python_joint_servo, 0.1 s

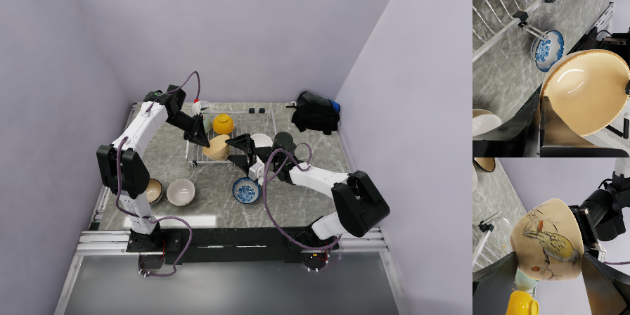R joints 31 86 41 46 -64 -73, 267 13 241, -9 100 0, 27 2 96, 73. L joints -14 109 103 -73 49 -1, 320 101 214, -5 -76 -65, -28 -61 74, 5. Camera -123 9 855, 51 -2 -86, -2 -100 2
right.servo_j([0.535, 1.504, 0.708, 0.805, -1.123, -1.276])
right.gripper.move(0.073)
left.servo_j([-0.246, 1.907, 1.803, -1.279, 0.852, -0.019])
left.gripper.move(0.005)

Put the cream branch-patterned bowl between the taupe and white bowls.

right.servo_j([0.532, 1.508, 0.711, 0.806, -1.133, -1.275])
right.gripper.move(0.086)
left.servo_j([-0.243, 1.912, 1.803, -1.279, 0.856, -0.020])
left.gripper.move(0.000)
